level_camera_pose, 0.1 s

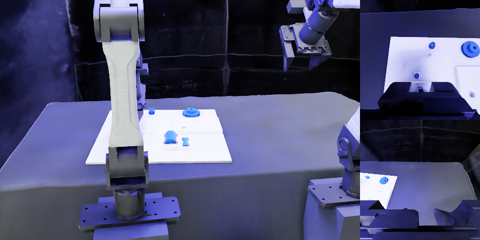R 346 232 966, -10 71 69, 99 1 14, 74. L -140 411 970, 1 85 52, 100 -3 3, 10. Camera 441, 0 38 93, 100 0 0
R586558491490571569599501514074 L465603493501585552600497503010

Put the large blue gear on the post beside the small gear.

L465603491499585552600499503000
